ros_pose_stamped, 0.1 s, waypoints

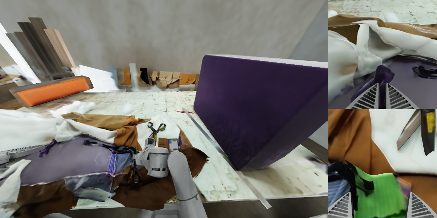R 384 170 119, 48 38 -79, 16 -92 -35, 85. L 344 668 279, 77 -6 -63, -7 -100 0, 8. Base. Camera 57 24 711, 83 0 -55, 0 -100 0
right_pose: {position: {x: 0.3841, y: 0.1698, z: 0.1188}, orientation: {x: -0.946, y: -0.030, z: -0.257, w: 0.193}}
right_gripper: {position: 0.0847}
left_pose: {position: {x: 0.3438, y: 0.6681, z: 0.2794}, orientation: {x: 0.902, y: -0.034, z: 0.430, w: 0.015}}
left_gripper: {position: 0.0079}
base: {forward: 0.0000, left: 0.0000, turn_left: 0.000}

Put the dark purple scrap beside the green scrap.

right_pose: {position: {x: 0.3854, y: 0.1485, z: 0.1251}, orientation: {x: -0.946, y: -0.036, z: -0.256, w: 0.195}}
right_gripper: {position: 0.0797}
left_pose: {position: {x: 0.3455, y: 0.6552, z: 0.2815}, orientation: {x: 0.903, y: -0.037, z: 0.428, w: 0.010}}
left_gripper: {position: 0.0024}
base: {forward: 0.0000, left: 0.0001, turn_left: 0.000}
